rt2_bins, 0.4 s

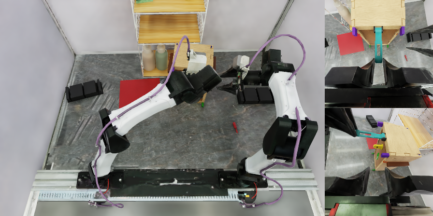R 338 -208 250, 27 91 -31, 95 -20 24, 49. L 288 -78 276, 78 -11 -62, -14 -99 0, 24. Camera -189 12 955, 50 2 -87, 0 -100 -3

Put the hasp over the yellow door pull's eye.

0 128 128 128 128 128 128 103 129 128 119 125 118 128 189
